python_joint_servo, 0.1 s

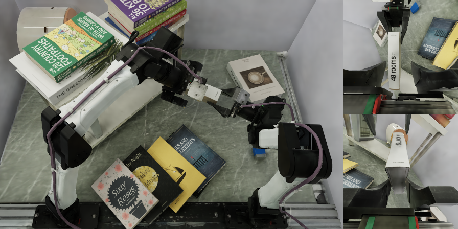R joints -2 95 29 74 -66 -21, 361 -171 176, 45 89 6, 78 -42 46, 40. L joints -43 114 122 -59 29 73, 333 -74 267, 8 -73 -68, -79 37 -49, 74. Camera -180 6 957, 52 -4 -86, -1 -100 4
right.servo_j([-0.038, 1.659, 0.502, 1.290, -1.160, -0.358])
right.gripper.move(0.040)
left.servo_j([-0.744, 1.989, 2.126, -1.038, 0.498, 1.277])
left.gripper.move(0.074)

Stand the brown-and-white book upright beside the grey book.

right.servo_j([-0.031, 1.676, 0.531, 1.250, -1.184, -0.437])
right.gripper.move(0.028)
left.servo_j([-0.744, 2.023, 2.163, -1.016, 0.542, 1.289])
